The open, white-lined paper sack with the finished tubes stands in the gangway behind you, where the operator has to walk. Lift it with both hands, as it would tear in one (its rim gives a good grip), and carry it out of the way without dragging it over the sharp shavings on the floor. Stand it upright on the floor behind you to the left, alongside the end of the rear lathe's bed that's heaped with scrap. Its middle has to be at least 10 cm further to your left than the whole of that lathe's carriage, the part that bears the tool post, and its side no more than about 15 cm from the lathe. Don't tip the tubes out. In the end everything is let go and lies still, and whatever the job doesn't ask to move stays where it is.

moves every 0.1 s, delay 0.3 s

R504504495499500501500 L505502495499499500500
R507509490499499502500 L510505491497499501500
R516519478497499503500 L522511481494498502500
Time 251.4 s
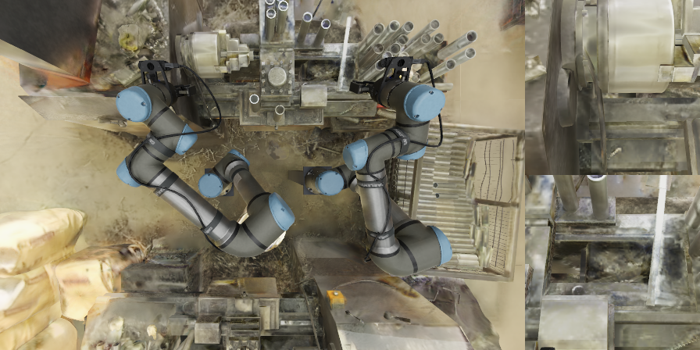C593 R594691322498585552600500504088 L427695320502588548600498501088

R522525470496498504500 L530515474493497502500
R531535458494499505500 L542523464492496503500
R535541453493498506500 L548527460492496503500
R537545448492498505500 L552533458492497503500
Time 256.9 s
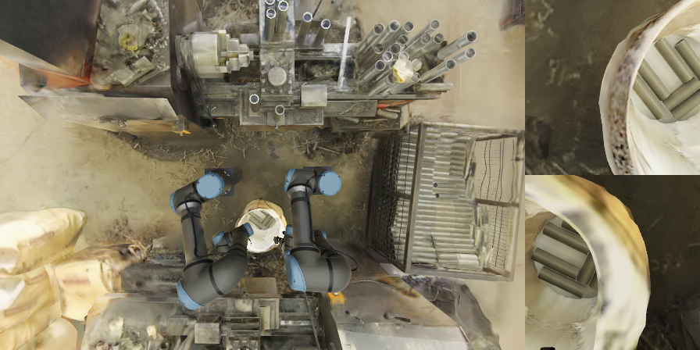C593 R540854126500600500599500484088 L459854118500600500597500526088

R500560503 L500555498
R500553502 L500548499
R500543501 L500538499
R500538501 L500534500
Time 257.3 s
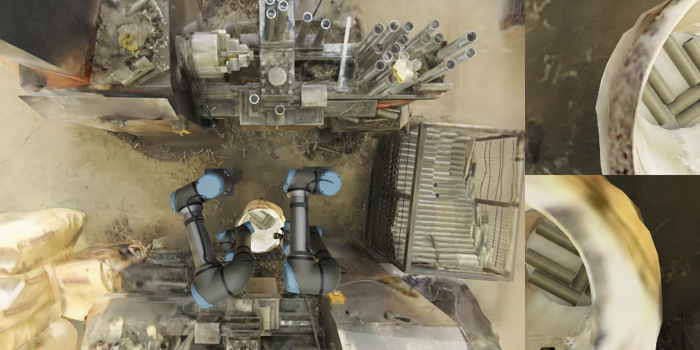C593 R540877127500600500599500487088 L459875116500600500596500529088

R500530501 L500527500
R500527501 L500525500
R500522501 L500520499
R500520501 L500518500
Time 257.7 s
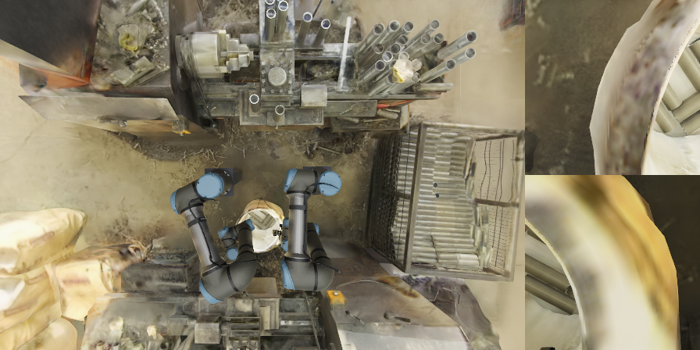C593 R540891127500600500599500487088 L459888116500600500596500529088

R500512501500499500460 L500510499500500500460
R500506501500499500460 L500504500500500500460
R500501502500499500460 L500500499500500500460
R500500502500500500460 L500500500500500500460
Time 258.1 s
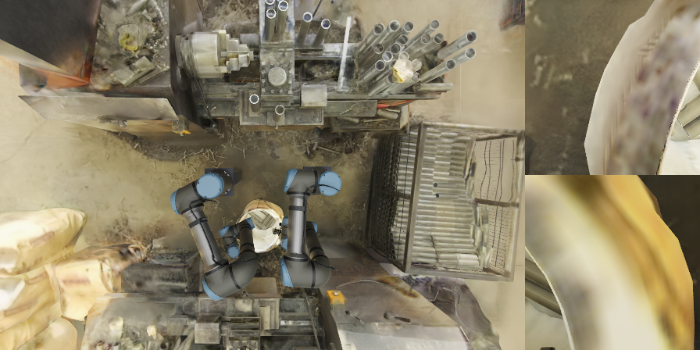C593 R540898127500600500599500487087 L459895116500600500596500529087

R500500502500500500460 L500500499500500500460
R500501502500500500460 L500500500500500500460
R500501501500500500460 L500500500500500500461
R500501501500500500460 L500499500500500500461
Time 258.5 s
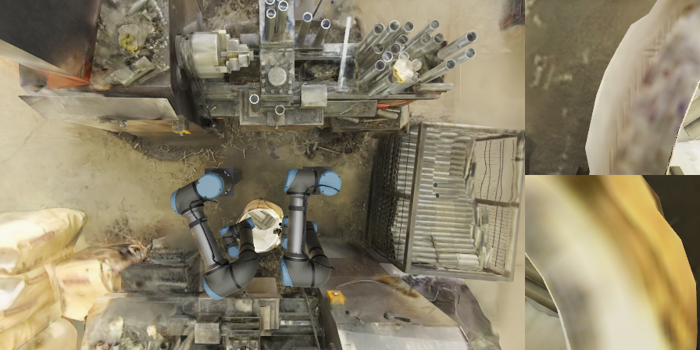C593 R540898127500600500599500488055 L459895116500600500596500529040

L500499500500500500461
hold
hold
hold
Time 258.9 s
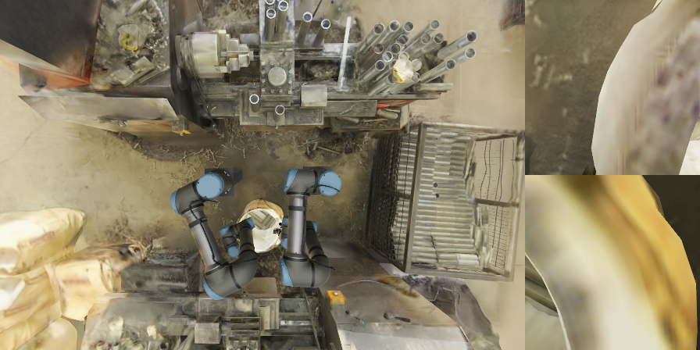C593 R540898127500600500599500488055 L459894116500600500596500529040

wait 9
R500498502 L500498500
R500496502 L500496500
R500493501 L500494500
R500492500 L500493499
R500489500 L501489498
R499485498 L501485497
R499478498 L501478497
R499472498 L501473497
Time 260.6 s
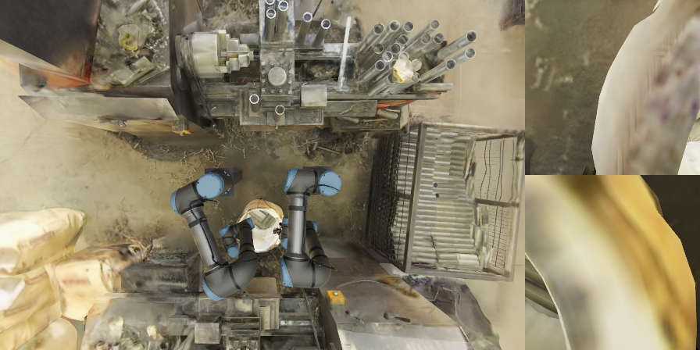C593 R540896128500600500599500488055 L459892116500600501596500529040

R500467498 L501469497
R500466498 L502467497
R500470498 L501471497
R500475498 L501475497
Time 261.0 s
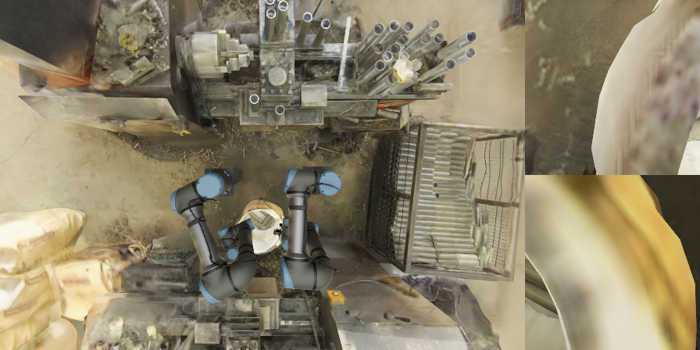C593 R540888128500600500599500488055 L459884116500600501596500529040

R500486498 L501487497
R500493498 L501494497
R500498498 L501499497
R500498498 L501499497
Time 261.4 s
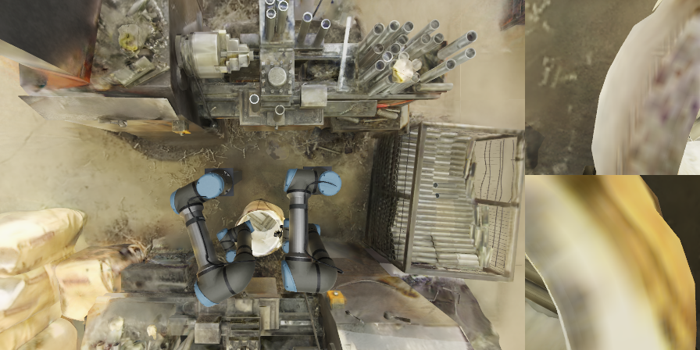C593 R540879128500600500599500488055 L459875116500600501596500529040

R499499498 L501499498
L501499498
L501499498
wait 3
R493499499 L495500499
R486499499 L488500499
R472500499 L473500499
R462500499 L464500499
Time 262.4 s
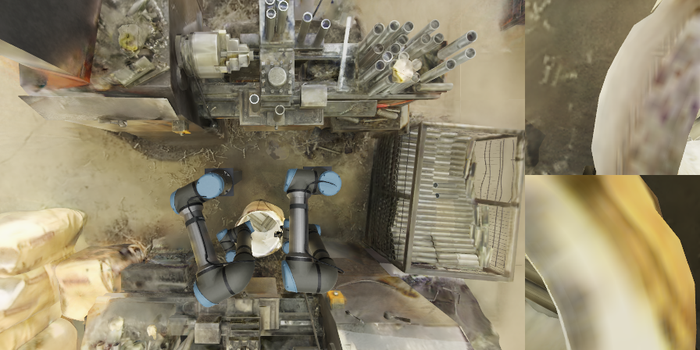C593 R540879127500600500599500488055 L458875116500600501596500529040

R446500499 L448500498
R437500498 L439500497
R426500497500499500490 L428500495500499500490
R424500497 L426500494
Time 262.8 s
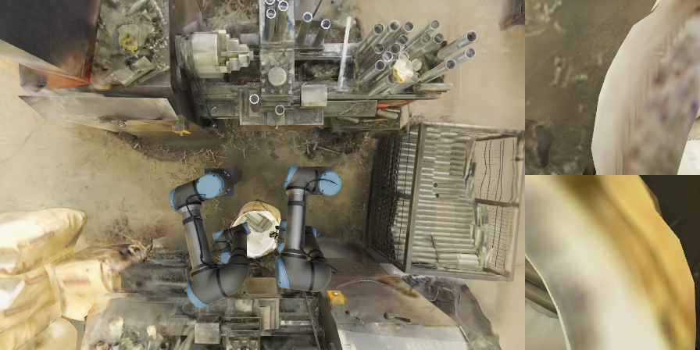C593 R528878127500600500599500488055 L447874115500600501596500529040

R422499496 L424500492
R422499495500499500490 L424500492500499500490
R421499495500498500490 L423500490499498500490
R421500495 L423499490
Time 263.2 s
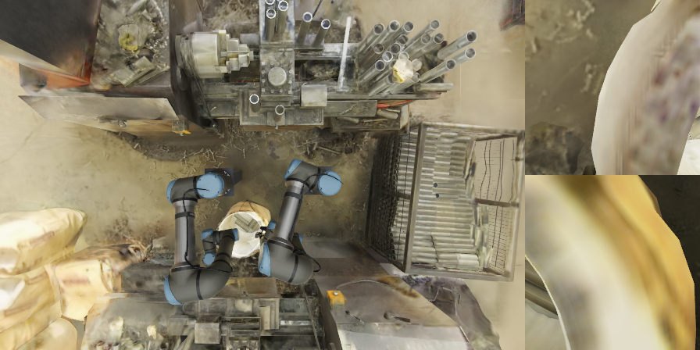C593 R501879126500600500599500489054 L420875113500600501595500530040

R421500495500498500490 L424499490500498499490
R422501494 L424500490
R422501494500498500490 L424500489500498500490
R422501494499498500490 L424500489500498500490
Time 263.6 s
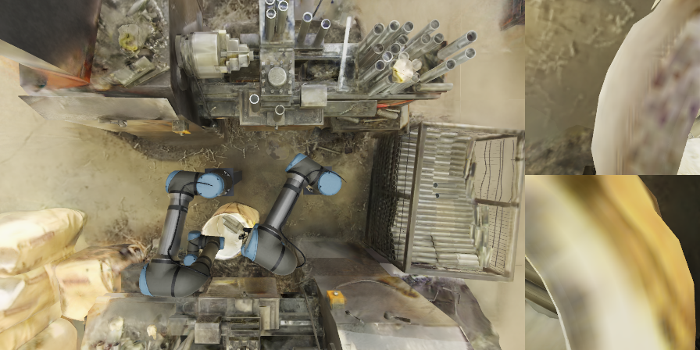C593 R473878123500600501600500491054 L392875109500600500595500532040

R422501495 L425501490
R422501494500498500490 L425502491501498500490
R427502494 L430503492
R432502495 L434504493
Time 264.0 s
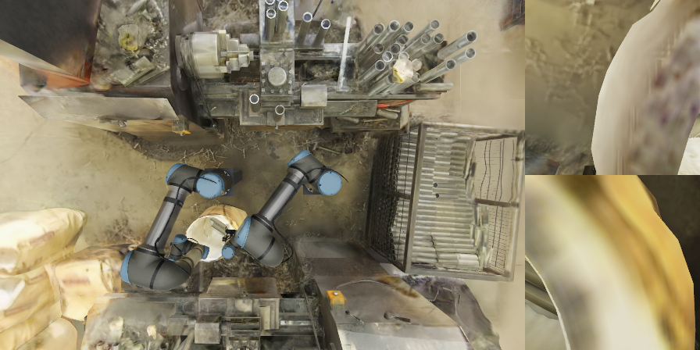C593 R445878121500600500600500493054 L364874104500600500594500534040

R440503494 L442505495
R445504494 L447506495
R453508495 L455509495
R459511496 L461513496
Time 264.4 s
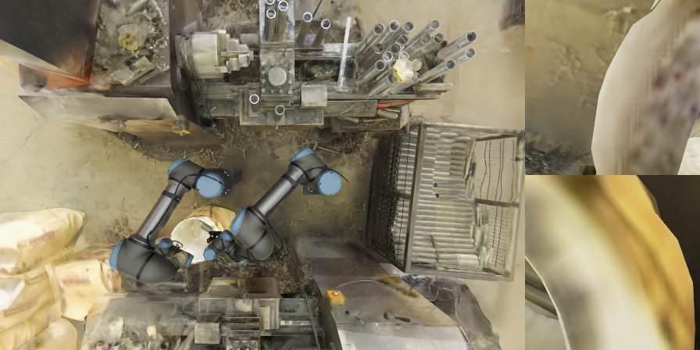C593 R420879118500600501600500494054 L339875101500600500594500535040

R472518498 L475520498
R481523499 L484525499
R492525500 L495526501
R495522500 L498524501
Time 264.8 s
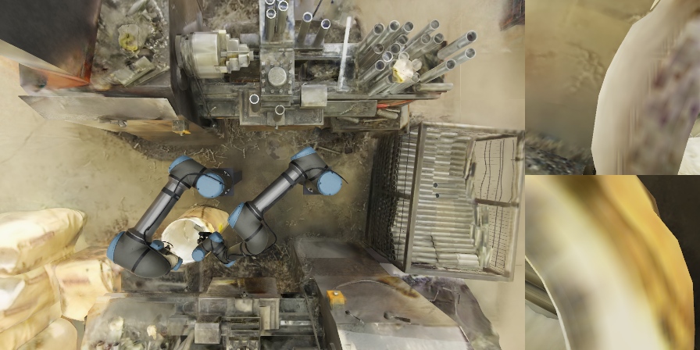C593 R405883116500600501600500495054 L324879099499600500594500535040

R498518500 L501520501
R498516500 L501519501
R498514499 L501517500
R498513499 L501516500
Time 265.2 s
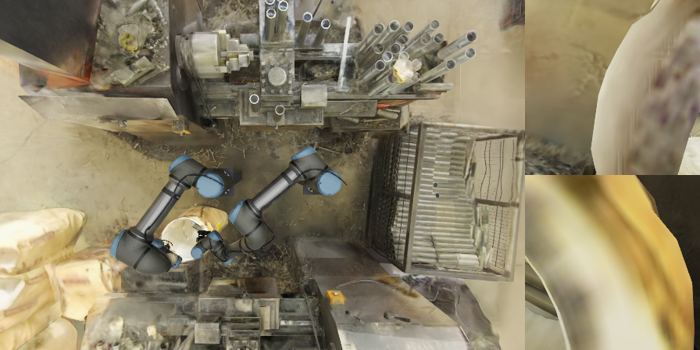C593 R404892116501600501600499495054 L323887099500600500594500535040

R498512499 L501515501
R498512499 L501514501
R499509500 L502510501
R500506501 L503507502
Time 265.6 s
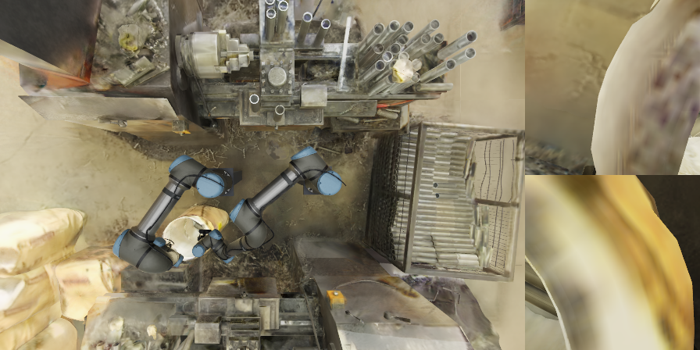C593 R404897116500600501600500495054 L323893098499600500594501535040

R500502502 L503504502
R500502502 L503504502
R500502501 L503504502
R500502501 L503504502
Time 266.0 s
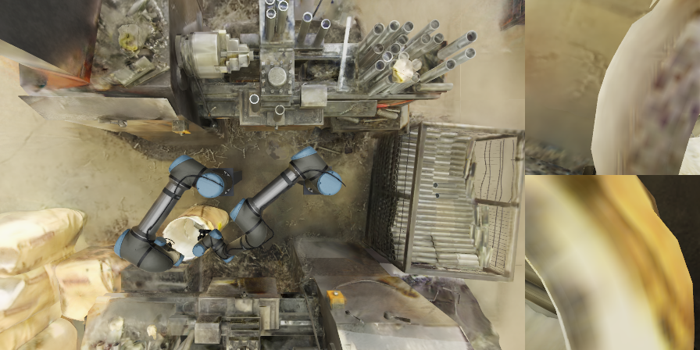C593 R403899116500600501600500495054 L322894098499600500594501535040

R500502501 L503503502
L503503502
L503503502
R500501501500499500534 L503503502500499499540
R500501501500499500534 L503503502500499499540
R500501501500499500534 L503503502500499499540
R501501501500501500526 L502503503501500500540
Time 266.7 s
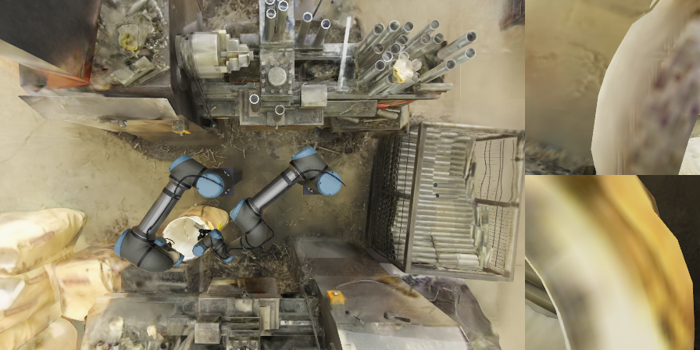C593 R403899116500600501600500495054 L322894098499600500594501535040

R501501501500500500515 L502503503501500500530
R501501501 L501502502501500500517
L501501501500500499505
hold
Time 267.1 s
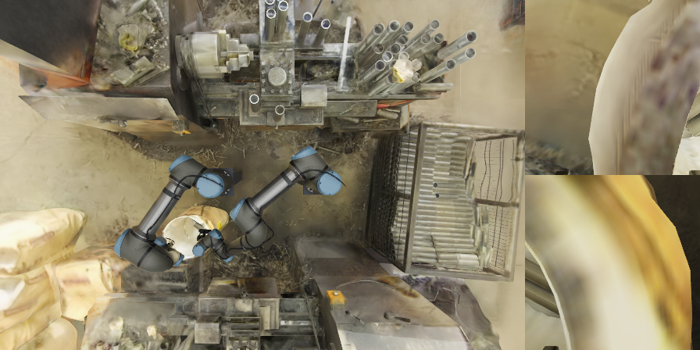C593 R403899116500600500600500495088 L323895099500600500593500536082

hold
hold
hold
hold
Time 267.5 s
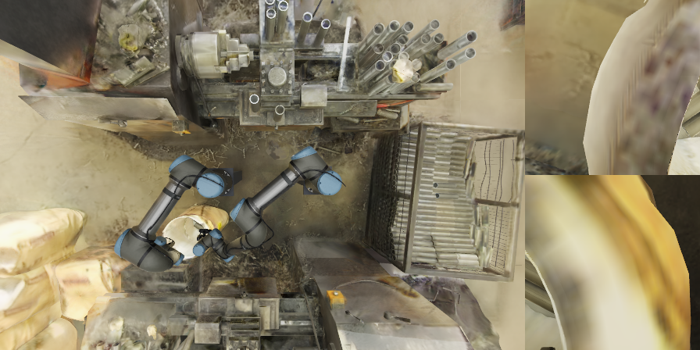C593 R403899116500600500600500495088 L323895099500600500593499536088

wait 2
R500492500 L500493499
R500484500 L500485500
R500465500 L500466500
R500452500 L499453499
R500442500 L499443499
R499440500 L499443499
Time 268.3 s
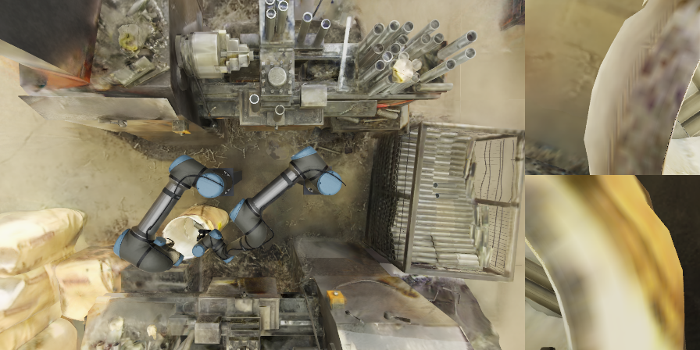C593 R403894116500600500600500495088 L323891099500600500593499536088

R500443500 L500444499
R500445500 L499447499
R500457500 L500457499
R501465500 L500465500
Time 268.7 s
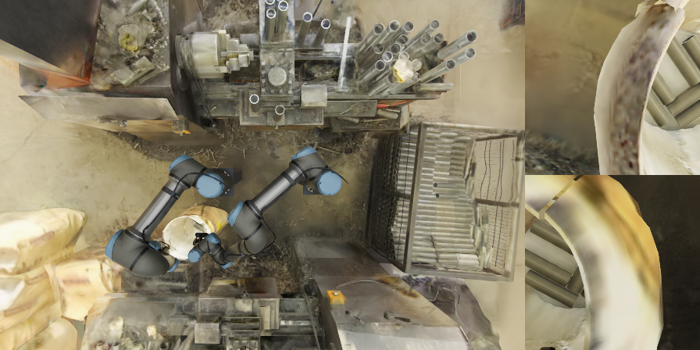C593 R403873116500600500600500495088 L323871099500600500593499536088

R500482500 L500481500
R501493500 L500491500
hold
hold
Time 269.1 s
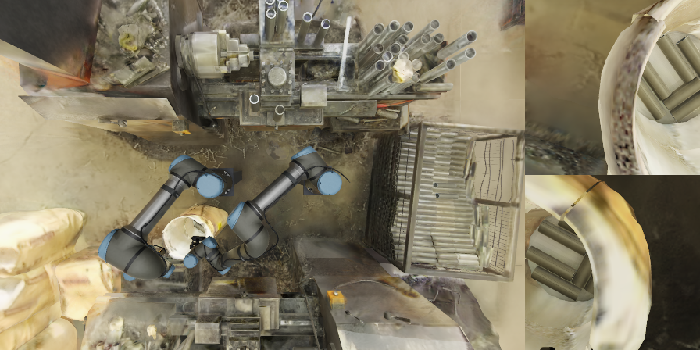C593 R403859116500600500600500495088 L323858099500600500593500536088

hold
hold
hold
hold
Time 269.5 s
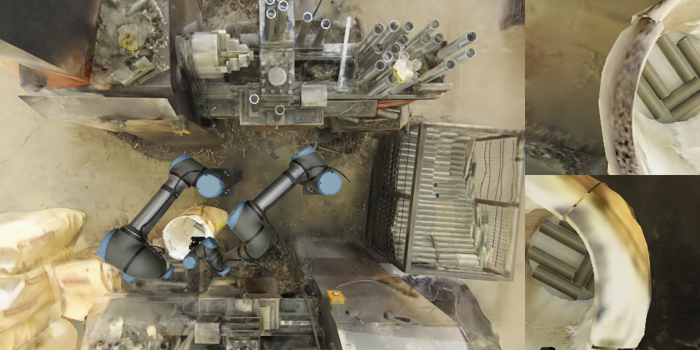C593 R403859116500600500600500495088 L323858099500600500593500536088

hold
hold
hold
hold
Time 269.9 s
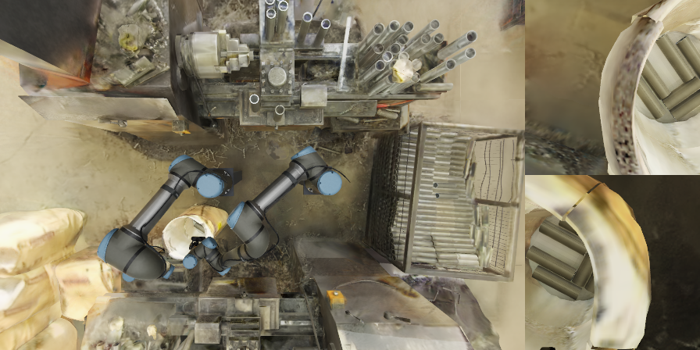C593 R403859116500600500600500495088 L323858099500600500593500536088

hold
hold
hold
hold
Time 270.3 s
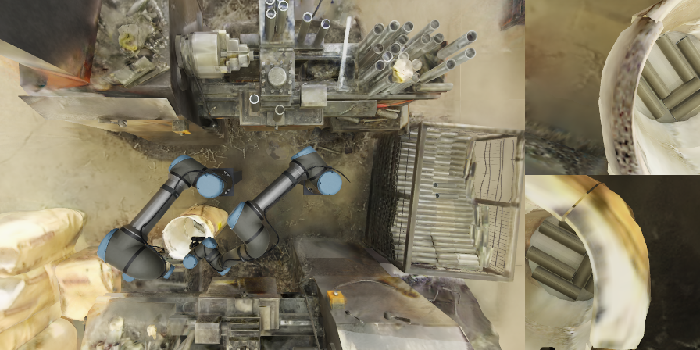C593 R403859116500600500600500495088 L323858099500600500593500536088

done
